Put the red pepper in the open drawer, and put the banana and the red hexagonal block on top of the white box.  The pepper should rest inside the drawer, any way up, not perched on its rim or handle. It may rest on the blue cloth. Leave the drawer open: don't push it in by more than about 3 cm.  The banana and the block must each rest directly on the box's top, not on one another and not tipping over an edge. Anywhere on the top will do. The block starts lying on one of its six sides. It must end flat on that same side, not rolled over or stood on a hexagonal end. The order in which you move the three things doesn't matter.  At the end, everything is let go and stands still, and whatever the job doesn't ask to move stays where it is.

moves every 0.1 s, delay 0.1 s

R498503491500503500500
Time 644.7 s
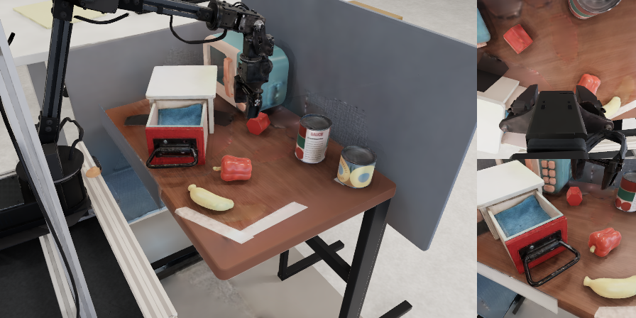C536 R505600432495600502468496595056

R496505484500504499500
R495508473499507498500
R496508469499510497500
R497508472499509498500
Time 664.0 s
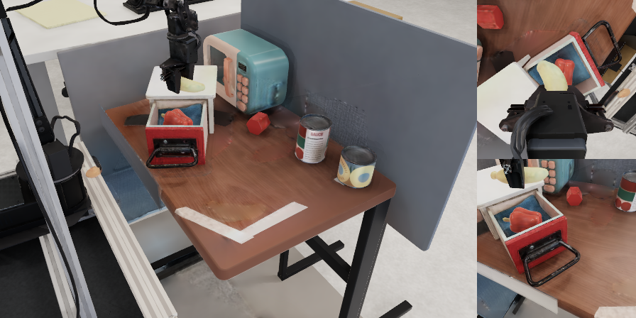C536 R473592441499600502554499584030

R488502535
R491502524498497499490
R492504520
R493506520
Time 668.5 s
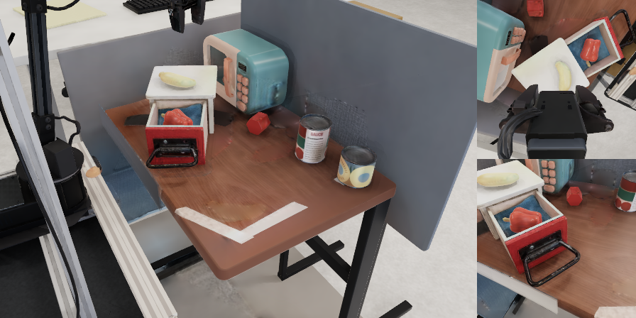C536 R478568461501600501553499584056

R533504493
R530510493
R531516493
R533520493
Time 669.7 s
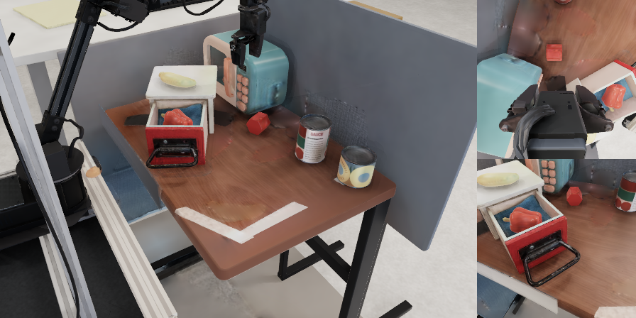C536 R507586458502600501556498583056

R510523495
R508523495499501502500
R507526498
R506528497500501501500
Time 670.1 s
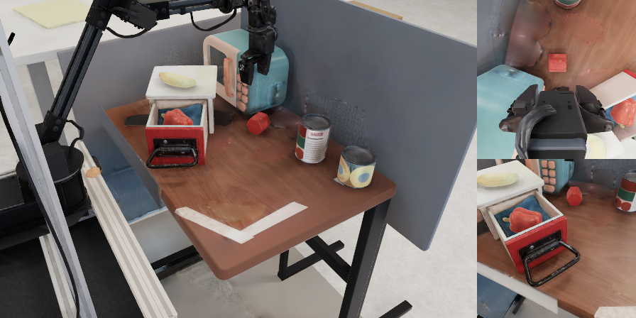C536 R511596457501600500557499582056

R505524496
R503513497
R502510498
R502512498
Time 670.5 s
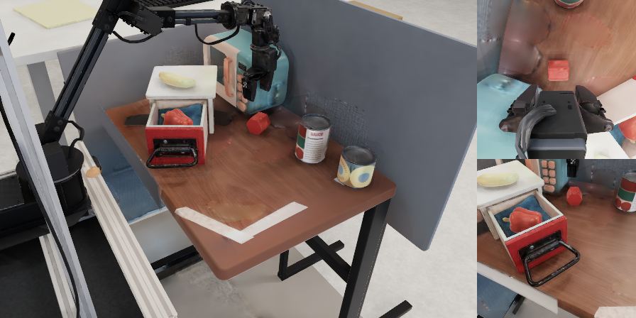C536 R512604457501600500558500581056

R501511498
R501510498
R502508498
R502508498
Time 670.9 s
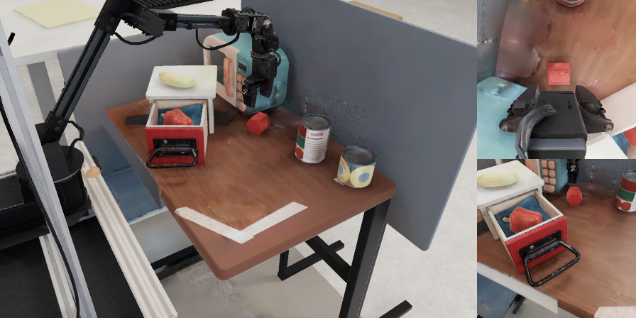C536 R513608457501600500558500581056

R502508497
R501508497501501501500
R501504497
R501502498
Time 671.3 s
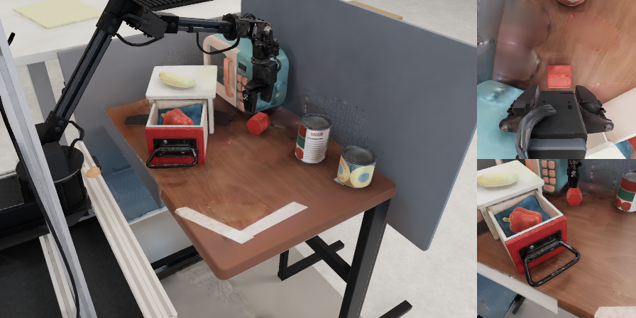C536 R513611457501600500558500581056

R502500498
R502500498
R502500498
R502500498
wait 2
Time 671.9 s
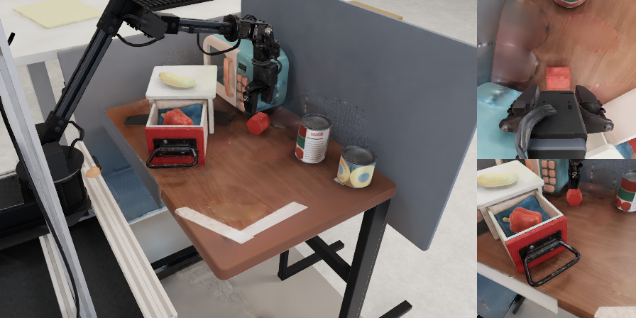C536 R513612456501600499559500581056

hold
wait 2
R500510500
R500518500
R499517499
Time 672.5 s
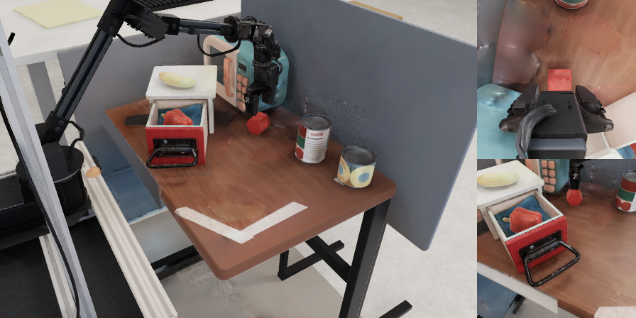C536 R514613456502600500559499581056

R498514499
R499512500
R499512499
R499510499
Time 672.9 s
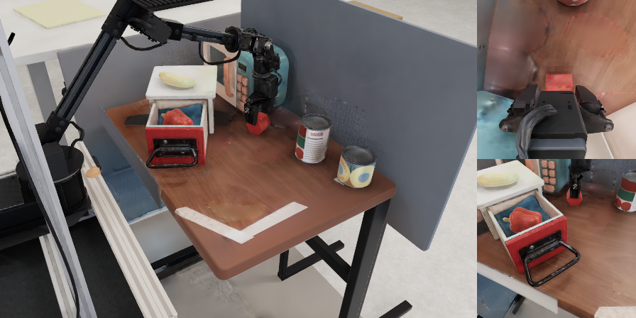C536 R514619456501600500558499581056

R499509500
R499508500
R498508500
R498509500
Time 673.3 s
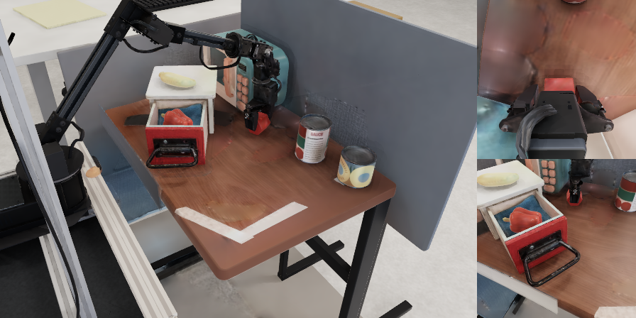C536 R514622456501600500558500581056

R499505500
R499502500
hold
hold
